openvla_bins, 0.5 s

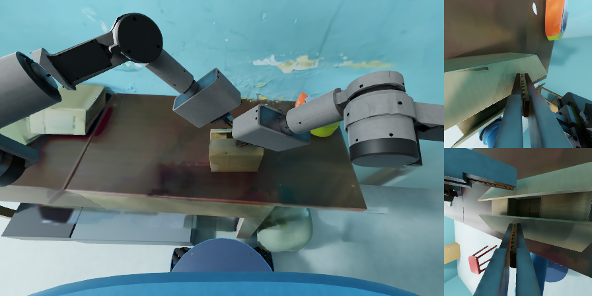R 48 -14 488, -49 20 85, 87 22 45, 0. L 34 -63 515, 64 42 64, 77 -33 -55, 0. Base. Head 0 57. Camera 545, 0 -54 -84

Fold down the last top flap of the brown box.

128 129 135 128 128 128 0 127 135 131 128 128 128 0 128 128 128 128 128
